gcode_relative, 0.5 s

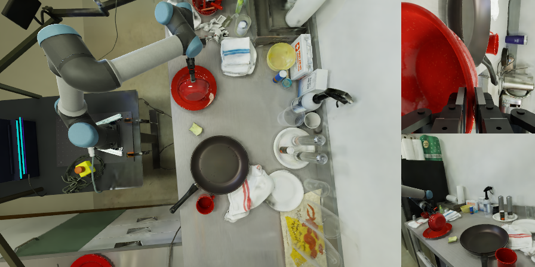R 538 233 180, 6 -94 -33, 3 -33 94, 7. Camera 555 -81 1046, 0 6 -100, 100 -7 0

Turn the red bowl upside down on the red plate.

G91 G1 X-2.3 Y4.8 Z-23.5 A-13.0 B-1.0 C0.2 S0.0
